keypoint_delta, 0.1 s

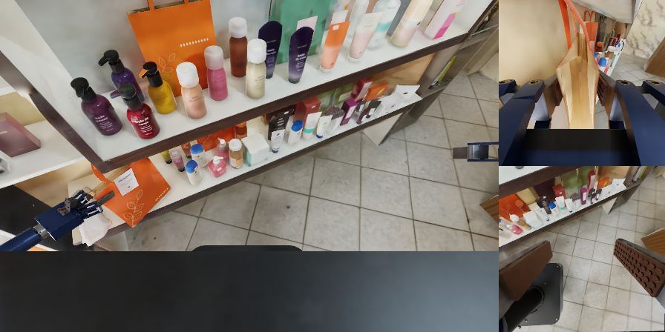R 442 372 264, 3 84 55, 100 -3 -1, 75. L -471 718 343, 55 29 78, 83 -8 -56, 35. Base. Camera 925, 1 85 53, 100 -1 0

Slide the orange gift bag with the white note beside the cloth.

R500500500500500500500500500 L495500505470503520529497480 B500500500
